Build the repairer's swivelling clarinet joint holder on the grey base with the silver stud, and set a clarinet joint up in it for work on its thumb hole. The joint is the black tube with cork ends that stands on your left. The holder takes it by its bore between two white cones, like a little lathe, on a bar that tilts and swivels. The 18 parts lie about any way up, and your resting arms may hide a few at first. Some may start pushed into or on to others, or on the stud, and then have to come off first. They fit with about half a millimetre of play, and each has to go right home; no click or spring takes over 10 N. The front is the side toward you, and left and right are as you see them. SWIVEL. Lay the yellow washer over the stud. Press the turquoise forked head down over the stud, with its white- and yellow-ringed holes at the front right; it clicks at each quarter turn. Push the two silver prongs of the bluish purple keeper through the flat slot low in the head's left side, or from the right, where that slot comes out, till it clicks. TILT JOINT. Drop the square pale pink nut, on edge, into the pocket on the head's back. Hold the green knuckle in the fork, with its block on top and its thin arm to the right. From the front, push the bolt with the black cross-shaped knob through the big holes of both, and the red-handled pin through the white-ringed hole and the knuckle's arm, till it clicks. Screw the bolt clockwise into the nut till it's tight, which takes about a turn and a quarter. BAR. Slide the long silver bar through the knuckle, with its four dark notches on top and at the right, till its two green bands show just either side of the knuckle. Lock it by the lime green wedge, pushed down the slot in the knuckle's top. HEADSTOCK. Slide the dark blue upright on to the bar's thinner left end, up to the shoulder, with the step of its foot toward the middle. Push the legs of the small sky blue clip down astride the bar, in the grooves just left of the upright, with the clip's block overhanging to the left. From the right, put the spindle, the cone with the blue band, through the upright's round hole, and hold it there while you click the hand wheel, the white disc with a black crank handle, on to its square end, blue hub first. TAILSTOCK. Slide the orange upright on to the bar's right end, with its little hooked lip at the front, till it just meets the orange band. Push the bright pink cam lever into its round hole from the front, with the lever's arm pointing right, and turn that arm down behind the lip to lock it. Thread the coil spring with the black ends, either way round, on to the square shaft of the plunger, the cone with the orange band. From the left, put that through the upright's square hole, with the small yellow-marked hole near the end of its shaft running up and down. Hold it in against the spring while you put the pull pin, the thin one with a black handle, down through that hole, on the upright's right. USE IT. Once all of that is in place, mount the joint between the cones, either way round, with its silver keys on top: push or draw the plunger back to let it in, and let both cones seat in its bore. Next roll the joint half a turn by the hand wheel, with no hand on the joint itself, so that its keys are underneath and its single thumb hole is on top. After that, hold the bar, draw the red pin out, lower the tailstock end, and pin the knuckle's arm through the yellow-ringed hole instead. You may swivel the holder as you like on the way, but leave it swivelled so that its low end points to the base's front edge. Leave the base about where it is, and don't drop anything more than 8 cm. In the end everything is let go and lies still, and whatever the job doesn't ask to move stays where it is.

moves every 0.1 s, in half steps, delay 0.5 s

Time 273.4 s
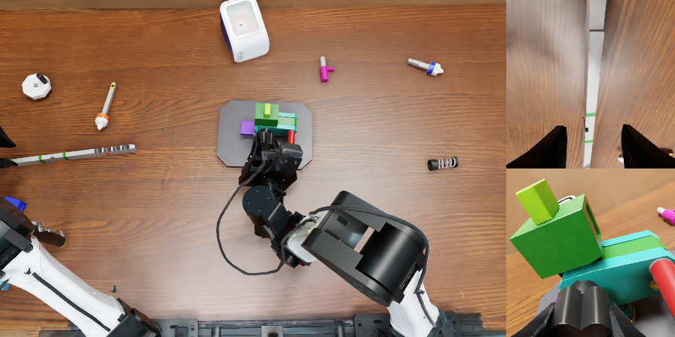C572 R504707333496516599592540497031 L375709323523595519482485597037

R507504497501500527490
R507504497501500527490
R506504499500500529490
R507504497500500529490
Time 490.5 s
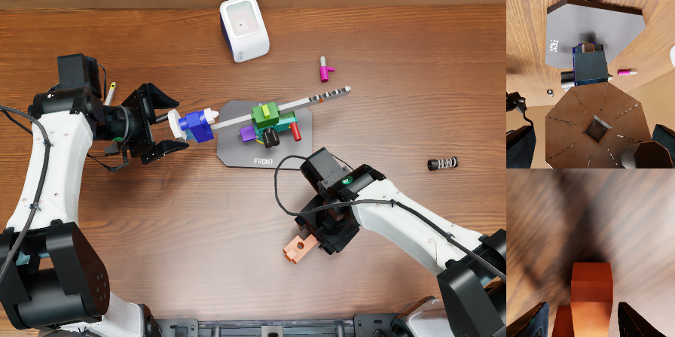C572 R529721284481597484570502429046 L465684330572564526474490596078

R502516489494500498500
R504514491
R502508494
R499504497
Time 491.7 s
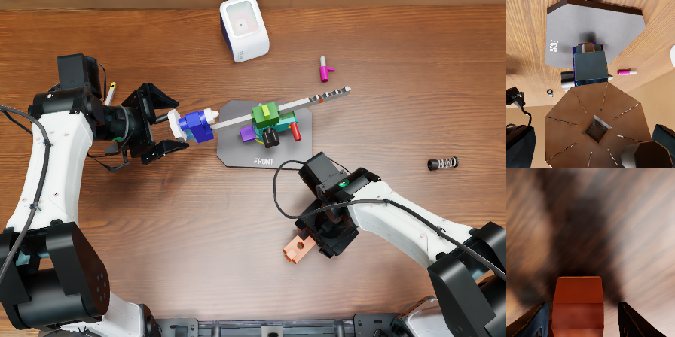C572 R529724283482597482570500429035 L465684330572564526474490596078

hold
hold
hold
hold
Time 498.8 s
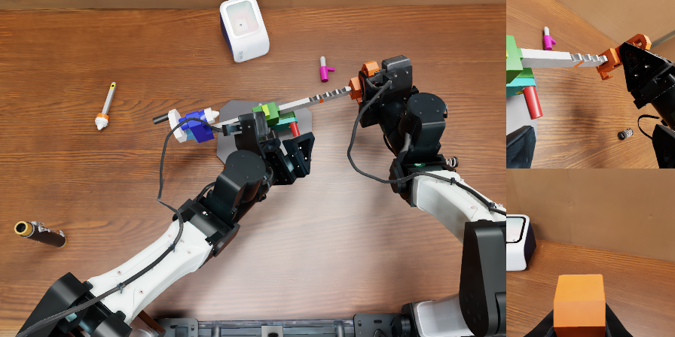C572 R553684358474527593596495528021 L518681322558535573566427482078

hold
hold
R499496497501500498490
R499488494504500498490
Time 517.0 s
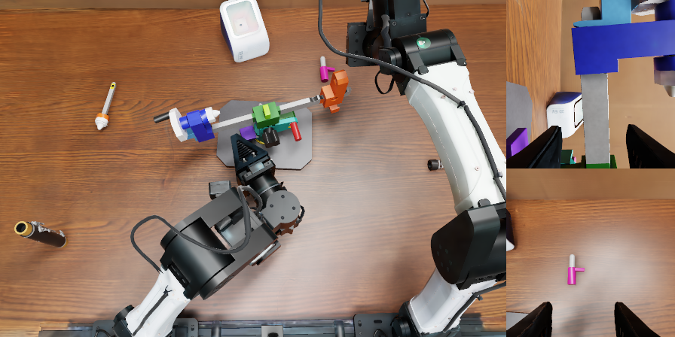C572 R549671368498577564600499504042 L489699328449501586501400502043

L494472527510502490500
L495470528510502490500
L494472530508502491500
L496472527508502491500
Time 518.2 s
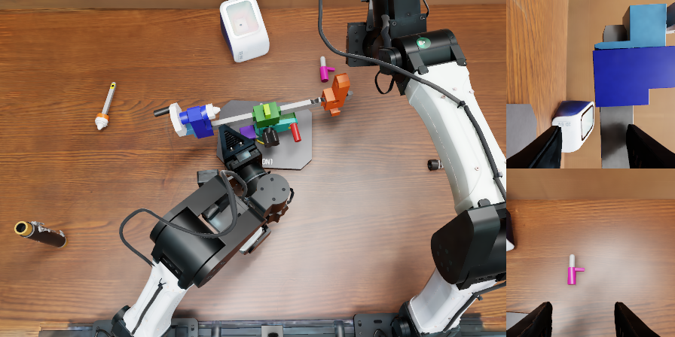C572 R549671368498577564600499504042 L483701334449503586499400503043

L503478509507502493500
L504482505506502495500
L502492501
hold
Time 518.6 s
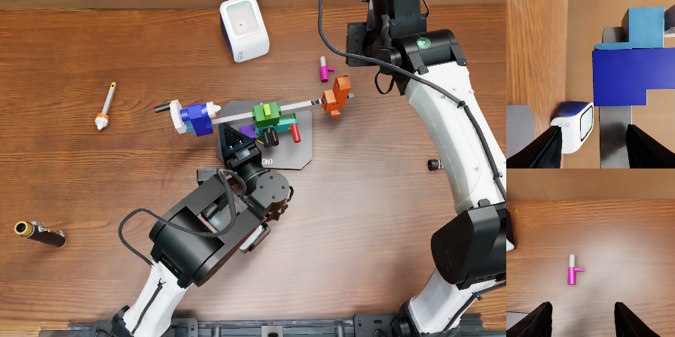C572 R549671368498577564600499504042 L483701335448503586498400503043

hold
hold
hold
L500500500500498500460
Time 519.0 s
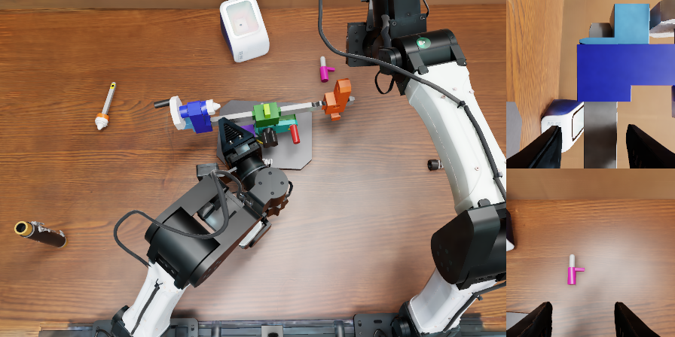C572 R549671368498577564600499504042 L483698337449502586496400500043

L500500500500498500460
L500502500497500501480
L500502500497500501480
L500502500500500500480
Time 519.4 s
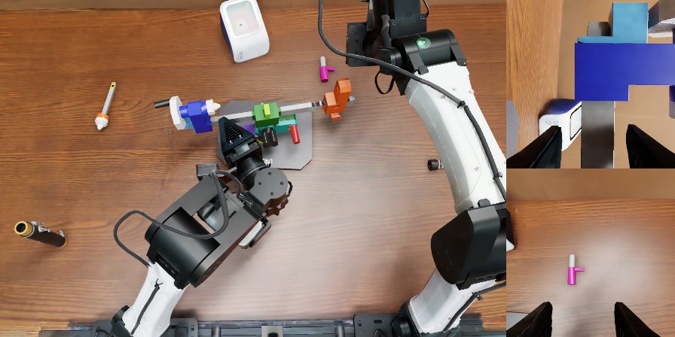C572 R549671368498577564600499504042 L483698337449502586495400499043

hold
hold
hold
hold
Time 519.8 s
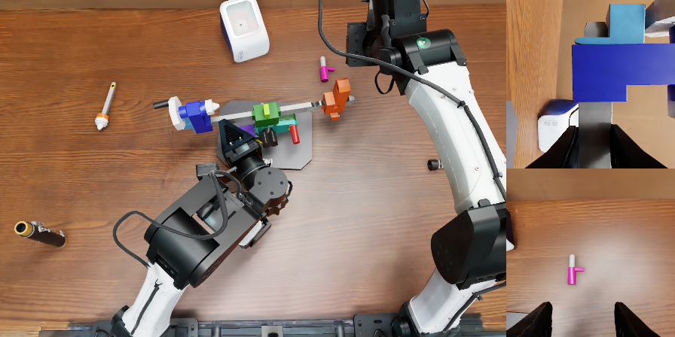C572 R549671368498577564600499504042 L483697337449502586495400499021

hold
hold
L500504500
hold
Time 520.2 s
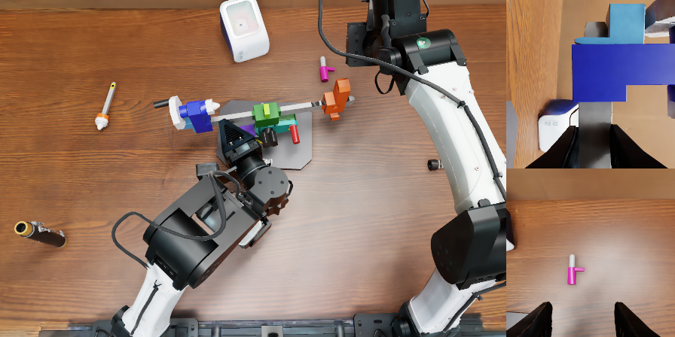C572 R549671368498577564600499504042 L483697337449502586495400500021

hold
hold
L498502506500508500490
L498500511500516500490
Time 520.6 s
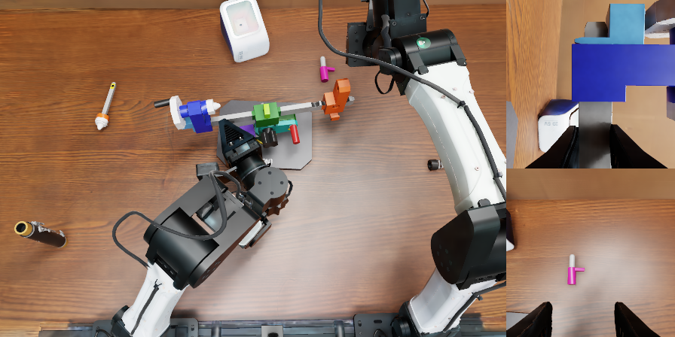C572 R549671368498577564600499504042 L483697337449502586495400499021

L498500513499520502490
L499500516499524502490
L499500519499526502490
L500498517498526503490
L503498514498520503490
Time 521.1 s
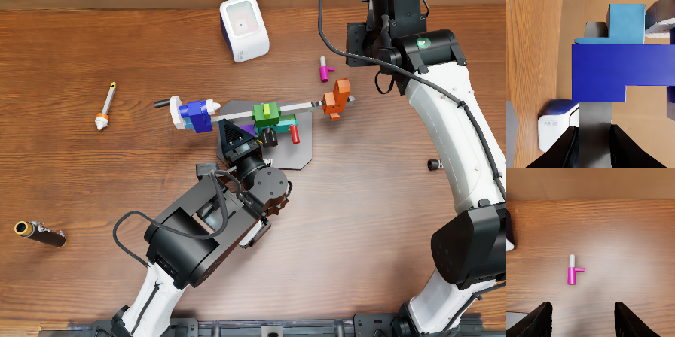C572 R549671368498577564600499504042 L483697337450502586495400499021

L502498508498516503490
L502498504496512502490
L502500504496510502490
L502498501496508502490
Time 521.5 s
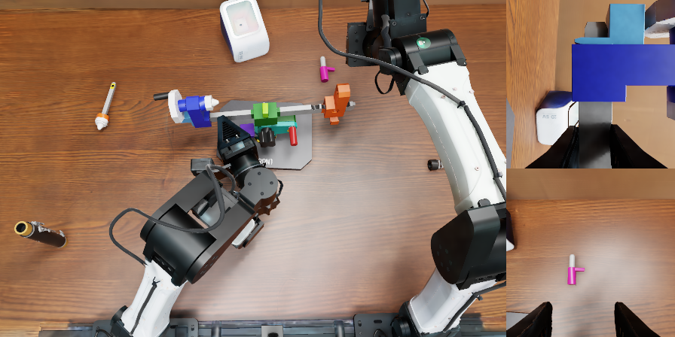C572 R549671368498577564600499504042 L482698339457501590494400498021

L502500501496506502490
L502500501496506502490
R494516505497500501500 L500500500499502502490
R487532508493498500500 L499500497500500500490
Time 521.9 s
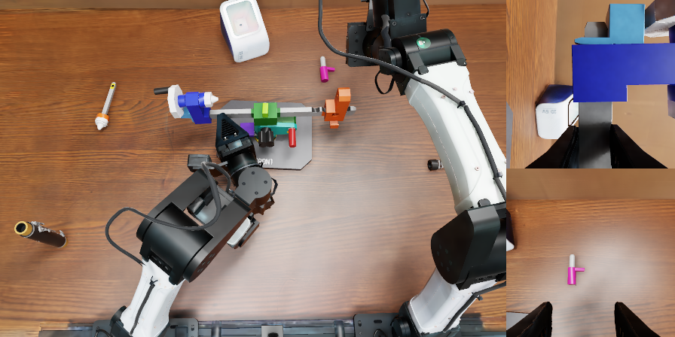C572 R549671368498577564600499504042 L482697341462501592494400499021

R483558515486498500500
R479572520483498500500
R480558518487500501500
R478558514486500503500
R474558514486500503500
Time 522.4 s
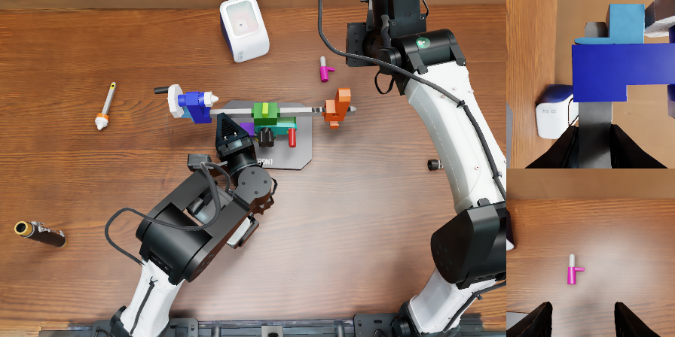C572 R549672368498578563600499504042 L482697341462501592494400499021

R473566515486500503500
R473576511484500501500
R477570506484500501500
R479556505487500501500
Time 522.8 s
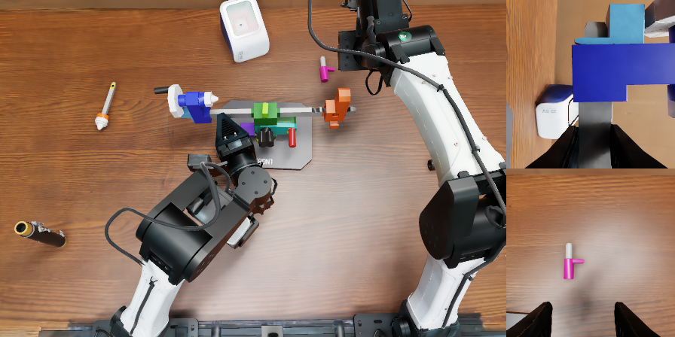C572 R548684371499584555600498505042 L482697341462501592494400499021

R481542506491500503500
R482528505495500504500
R484524501496502502500
R484520501496502502500
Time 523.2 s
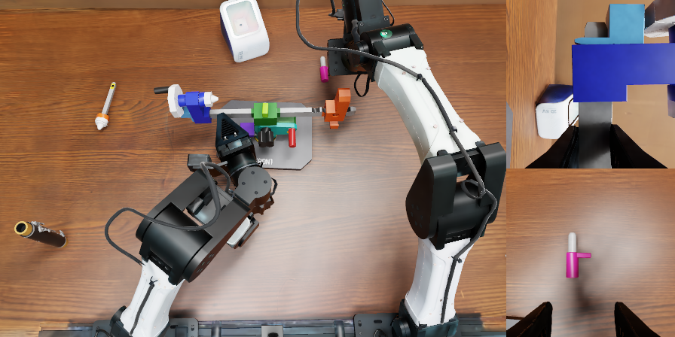C572 R545697372499588547600498505042 L482697341462501592494400499021

R486520503
R486518503496500502500
R489516502
R489516502497500501500
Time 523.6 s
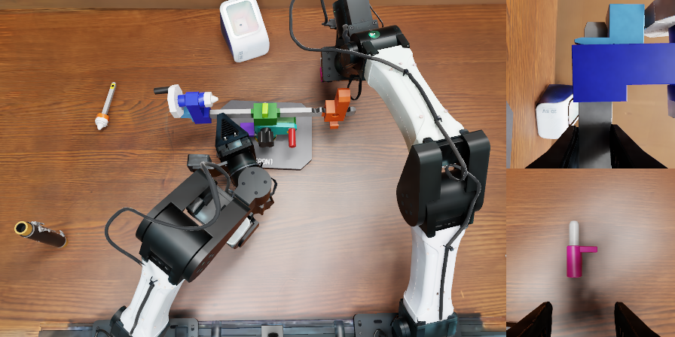C572 R544705373499591541600499505042 L482698341462501592494400499021

R487516501
R487512501497500501500
R489506502
R491502503
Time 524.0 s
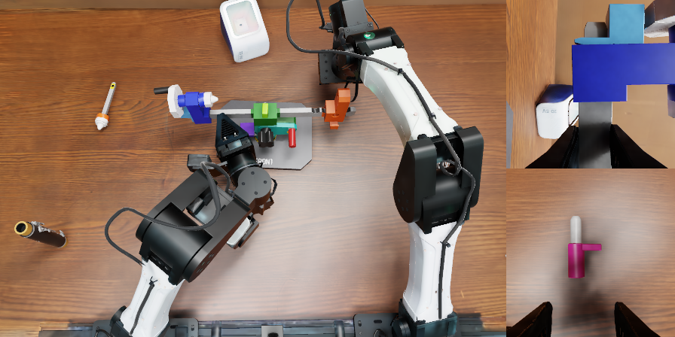C572 R543708373499592539600499505042 L482698341462501592494400499021

R492500502
R492500502
R493500500
R493500500
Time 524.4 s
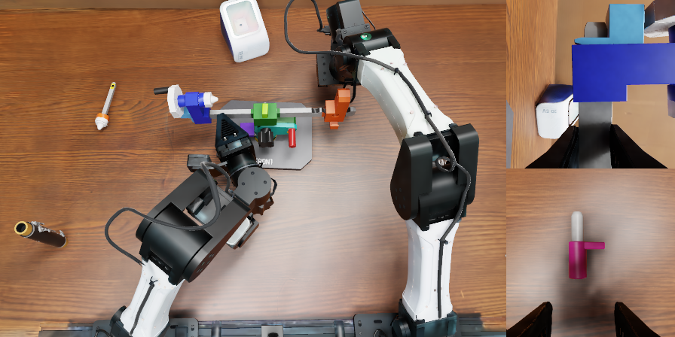C572 R542711373499593537600499505042 L482698340462501592494400499021

R496500499
hold
hold
hold
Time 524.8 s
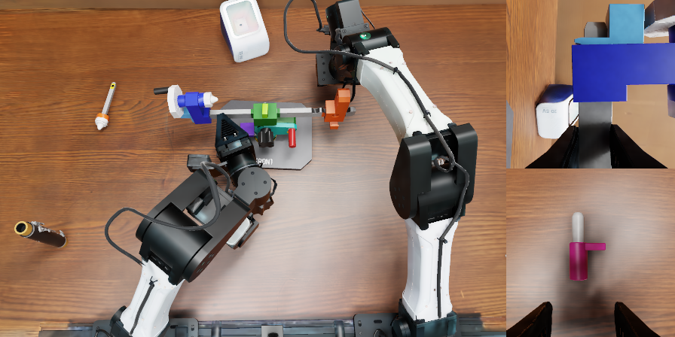C572 R542711373499593537600499505042 L482698340462501592494400499021

R497514505
R495528511
R493542514
R491544516
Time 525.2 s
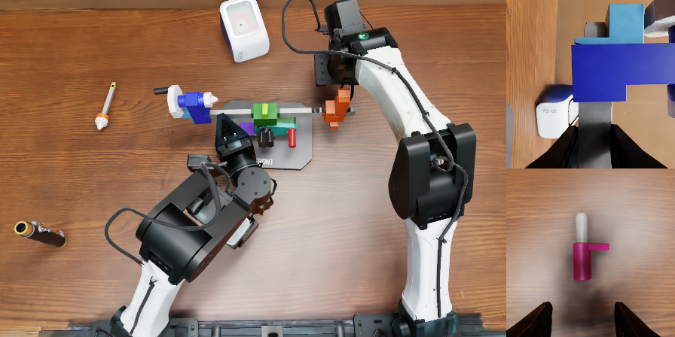C572 R541711373499593537600499505042 L482698340462501593494400499021

R494526513
R498518513
R501514516
R502516518
R504518515
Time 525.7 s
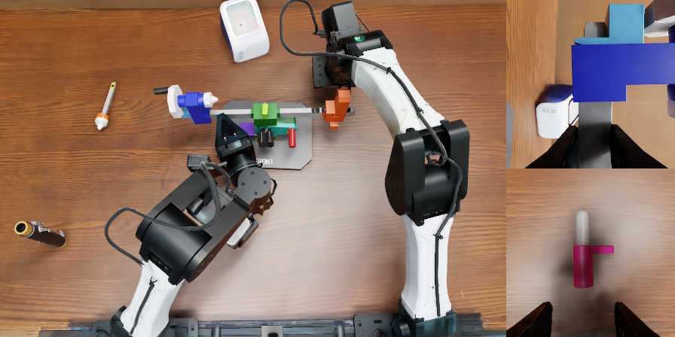C572 R540716374499593536600499505042 L482698340462501593494400499021

R507516515
R507510515
R506510516
R506510516
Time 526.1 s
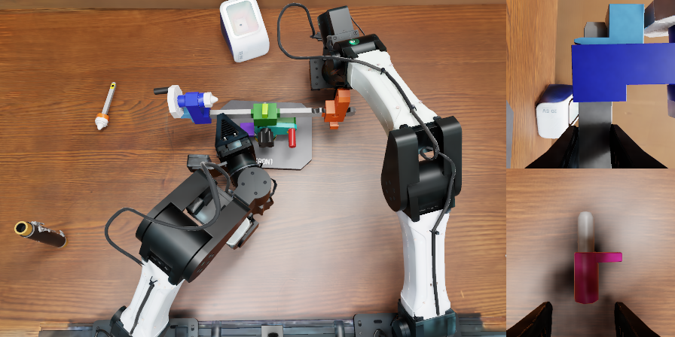C572 R540720375499593536600499505042 L482698340462501593494400499021

R505508513
R506504509
R507504507
R507504507
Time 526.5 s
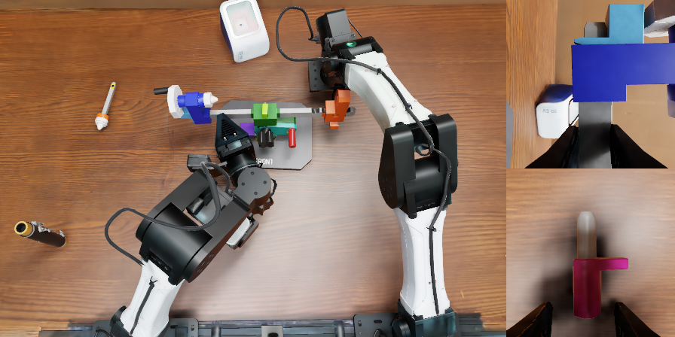C572 R540723376499593536600499505042 L482698340462501593494400499021

R508504506
R505502506
R505502503
R504502501
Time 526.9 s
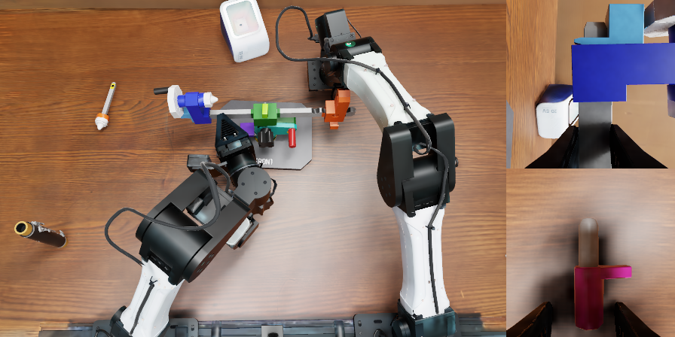C572 R539724377498593536600500505042 L482698340462501593494400499021

R504502501
R504504501
R506504499
R506502499
R506504499
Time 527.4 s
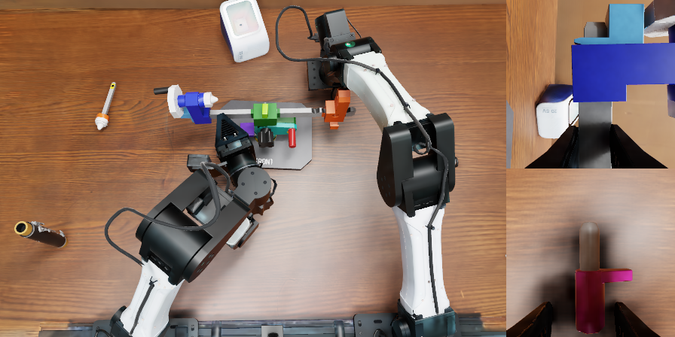C572 R539724378498593537600500505042 L482698340462501593494400499021

R504502498
R504502498
R504504498
R502504497
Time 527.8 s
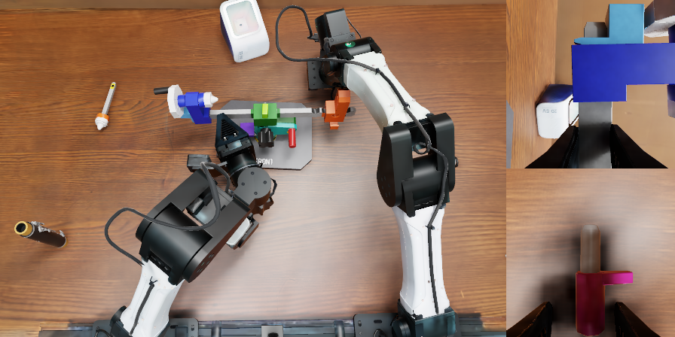C572 R539724378498593537600500506042 L482698340462501593494400499021

R502504497
R501502498
R499502497
R498502496
R498502496
R498502496
R498502496
R498502496
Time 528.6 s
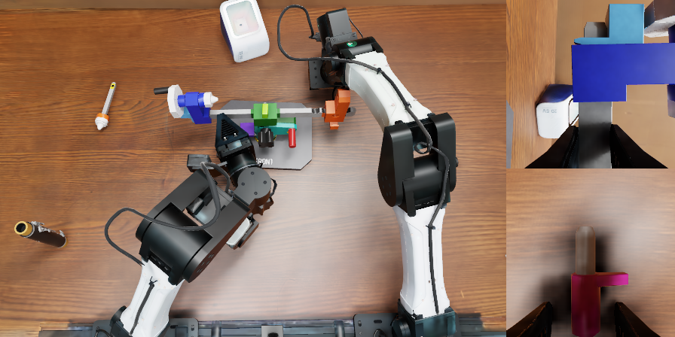C572 R540724378498593538600500506042 L482698340462501593494400499021

R498502496497500501460
R498502496498500499460
R498502499498500499482
R499502497498502499483
R498502499500502500483
R500502500500500500483
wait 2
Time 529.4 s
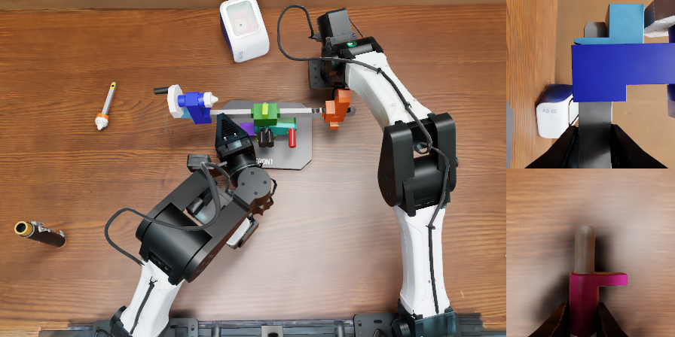C572 R539724378497593537600500506017 L482698340462501593494400499021

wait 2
R500490500
R497476501
R499458502
R497442508
R498416518508500503490
R495390528512500503490
R497360529517500504490
R499346523517500504490
R499338504515500503490
R496332495518498502490
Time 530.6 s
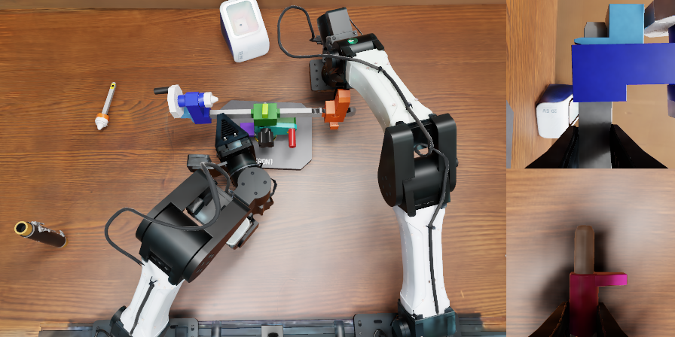C572 R540723375499595531600499506017 L482698340462501593494400499021

R490344469514498500490
R484346453516500499490
R473352433515500496490
R472362456523500499490
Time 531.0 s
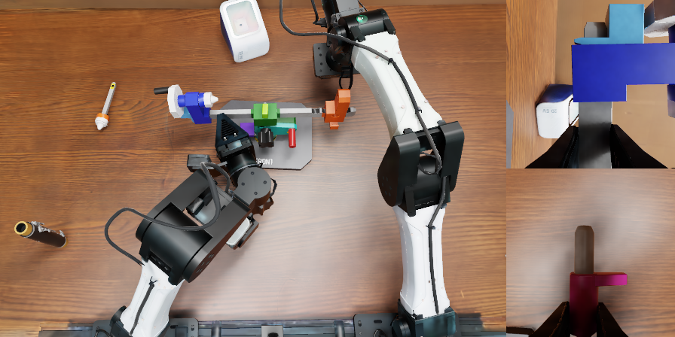C572 R540706374499595530600499506017 L482698340462501593494400499021

R470352448527502499490
R479372439524504497490
R481388424519506494490
R479402420516506494490
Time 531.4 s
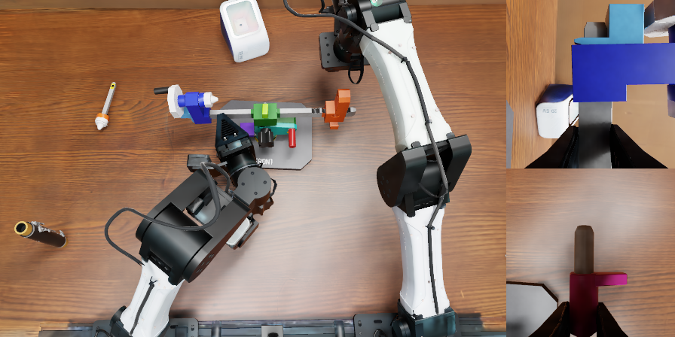C572 R541692367502597525600496506017 L482698340462501593494400499021

R490422444515506496490
R496434442517506497490
R500440432516506494490
R495436419519506494490
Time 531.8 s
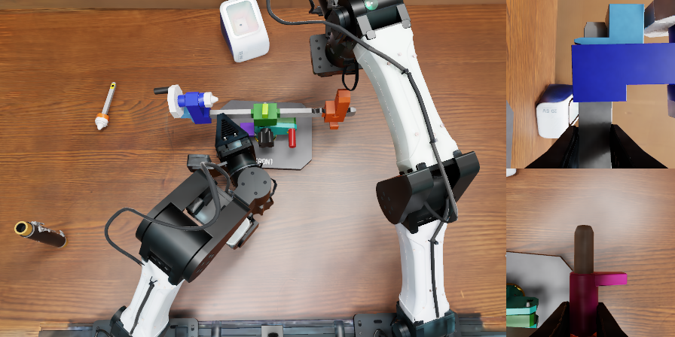C572 R535679357504596529599493508017 L482698340462501593494400499021

R494432445521504497490
R503448446521506497490
R512468440521506495490
R515476440518506495490
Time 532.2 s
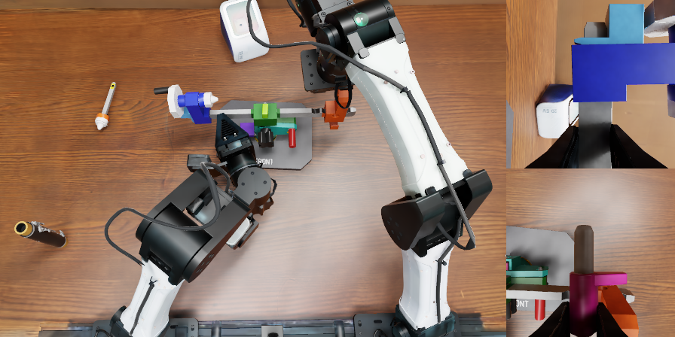C572 R532674346509596528599489508017 L482698340462501593494400499021

R515486447521504497490
R522504457523504499490
R525508464518504498490
R526518472516504499490
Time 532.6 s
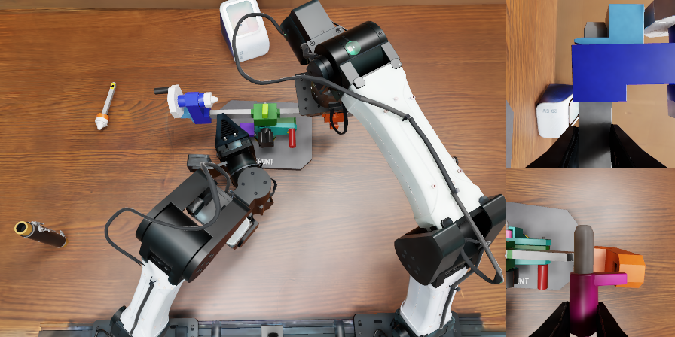C572 R531672335513595530598484508017 L482698340462501593494400499021

R527524485517504500490
R530530484516504499490
R526514491514504500490
R523504494514504500490
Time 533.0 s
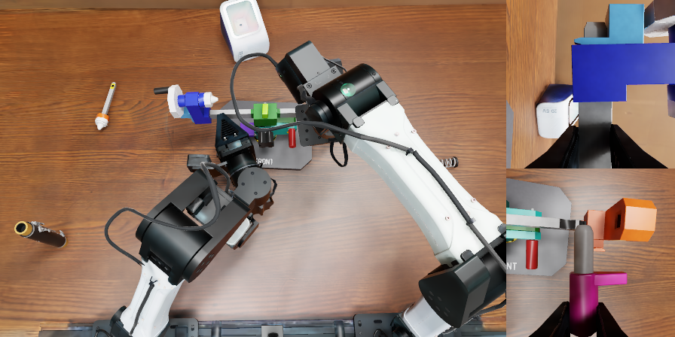C572 R533678325517593532598480508017 L482698340462501593494400499021

R518496498517502504490
R518494498515502503490
R516490499515502503490
R514486505515502503490
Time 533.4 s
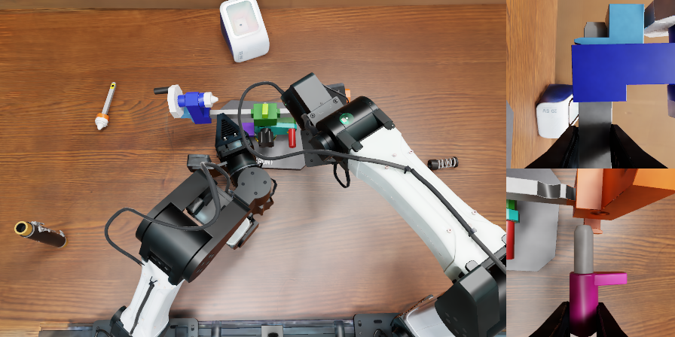C572 R536689321519592533597477507017 L482698340462501593494400499021

R513480506515502503490
R510472514515502503490
R509468523515502503490
R509466530515502503490
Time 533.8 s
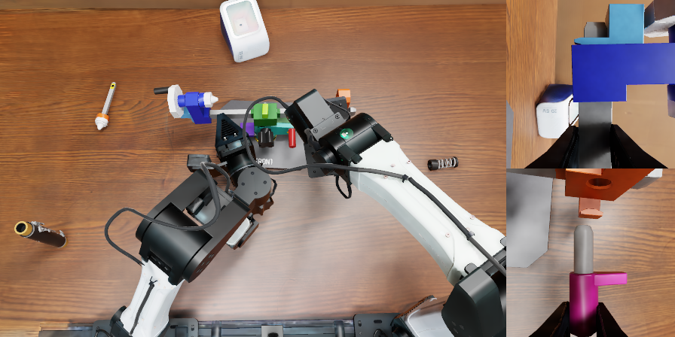C572 R538695319520592533597477507017 L482698340462501593494400499022

R507466532515500503490
R502466528515500503490
R499466526515500503490
R499468523515500503490
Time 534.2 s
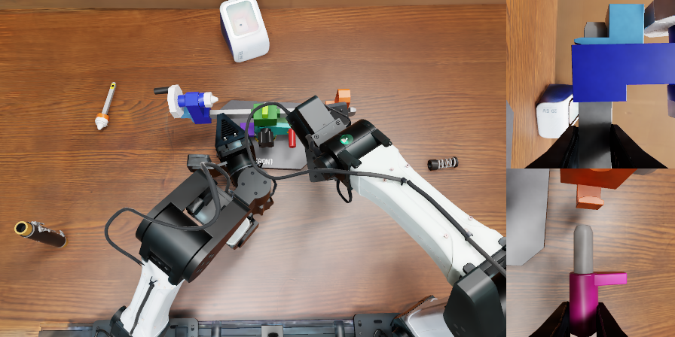C572 R539697318520592533597476507017 L482698340462501593494400499022

R499468523515500503490
R500468522513500502490
R502470518512500501490
R500472514511500502490
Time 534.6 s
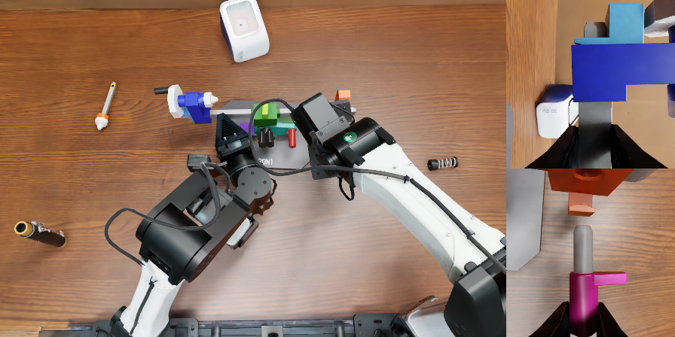C572 R540697319520592534597477506017 L482698340462501593494400499022

R500478510508500503490
R499484504505500503490
R498488503
R497496501
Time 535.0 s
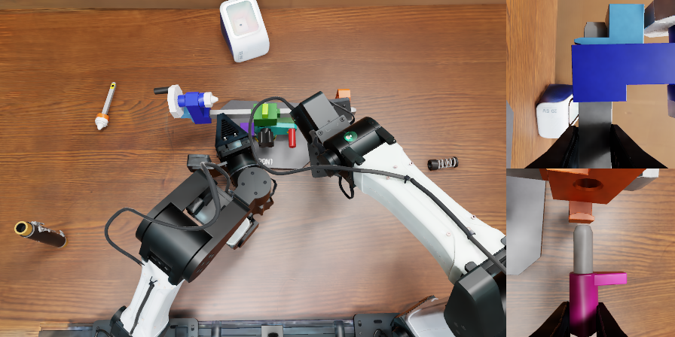C572 R540696321520591536597476506017 L482698340462501593494400499022

R498500499
hold
hold
R493500500497504498490
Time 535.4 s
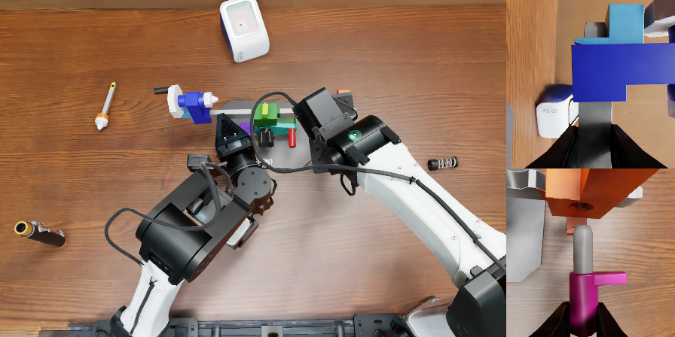C572 R540693322519590539597477505017 L482698340462501593494400499022

R489498502491508496490
R492500502491508496490
R499516502492508497490
R503524499493506495490
R502522501492504494490
R501522503492502494490
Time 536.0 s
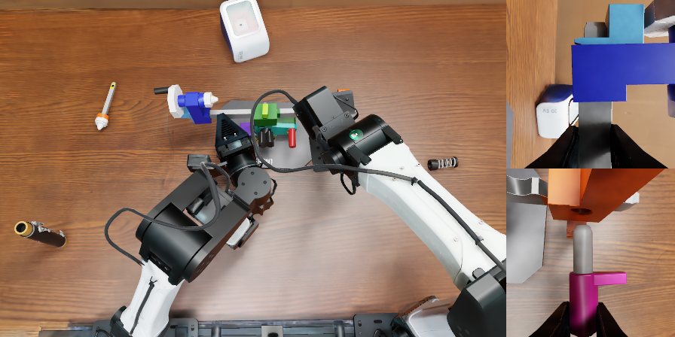C572 R540691323519590539597477504017 L482698340462501593494400499022

R501522503493502495490
R502522501493502495490
R502522504493502495490
R502522504492502494490
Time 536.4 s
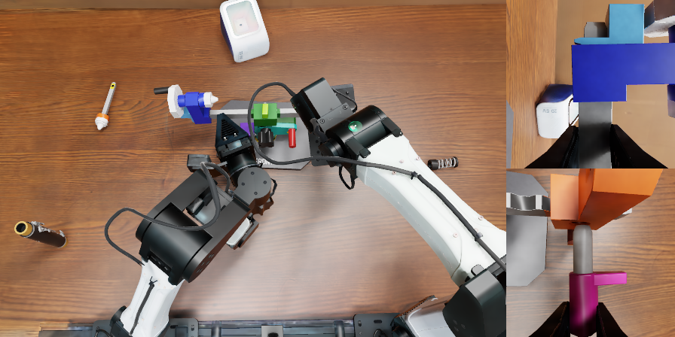C572 R539689324520590539597478502017 L482698340462501593494400499022

R502522504492502494490
R504522505492502494490
R503522507493502495490
R503522509493502495490
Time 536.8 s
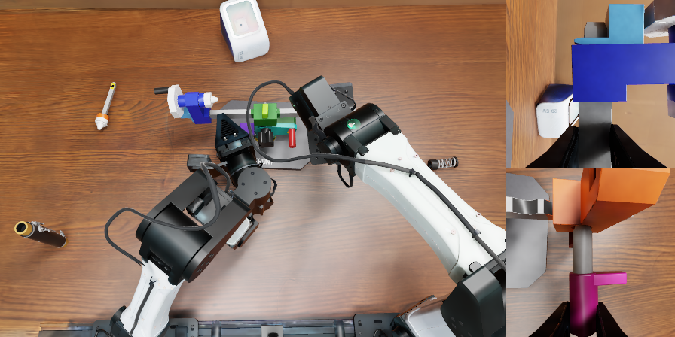C572 R539689325520590539597477502017 L482698340462501593494400499022

R503522509493502495490
R503524509493502495490
R505524511493502495490
R503524509493502495490
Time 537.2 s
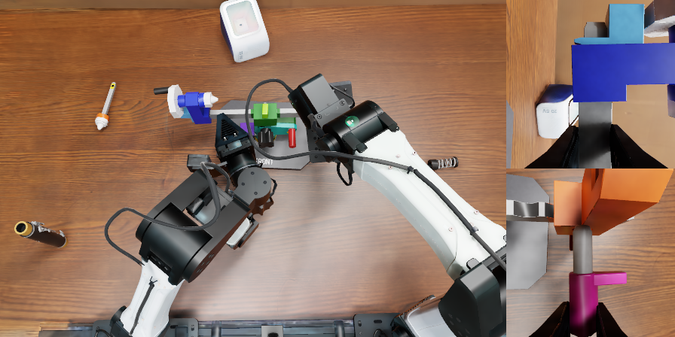C572 R539689325520590538597477502017 L482698340462501592494400499022

R503524509493502495490
R504524508495502497490
R504524508495502497490
R504524508495502497490
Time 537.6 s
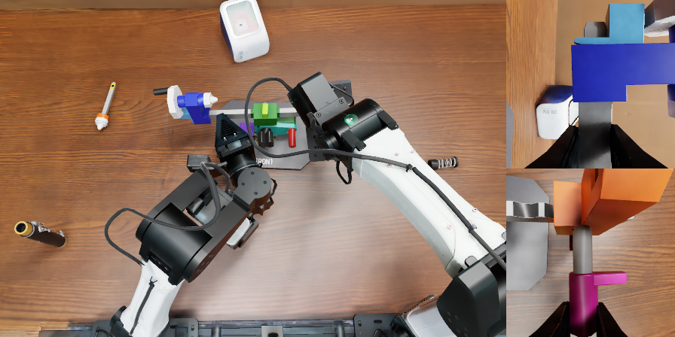C572 R538689326521590538597477502017 L482698340462501592494400499022

R504524508495502497490
R503520507
R501512506
hold
R499498494
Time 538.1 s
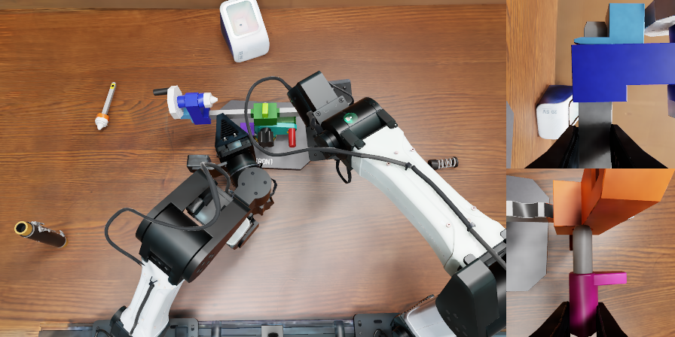C572 R539690326521590537597477502017 L482698340462501592494400499022

R499496494
R499498494
R499498494
R499498494
